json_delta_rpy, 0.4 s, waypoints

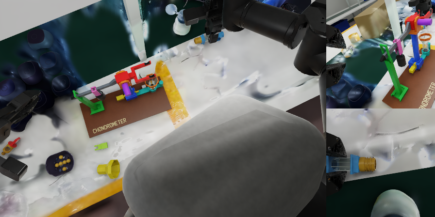R 536 -320 17, 0 -2 -100, 100 -9 0, 24. L 419 326 270, 58 -55 -60, -20 61 -76, 26. Camera 145 34 873, 19 -7 -98, -34 -94 0

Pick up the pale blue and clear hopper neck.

{"right": {"position": {"x": -0.7, "y": 0.3, "z": 39.1}, "rotation": {"roll": 0.0, "pitch": 0.1, "yaw": 0.0}, "grip": 0.00}, "left": {"position": {"x": 0.0, "y": 0.0, "z": -0.1}, "rotation": {"roll": 0.1, "pitch": 0.0, "yaw": 0.0}, "grip": 0.29}}
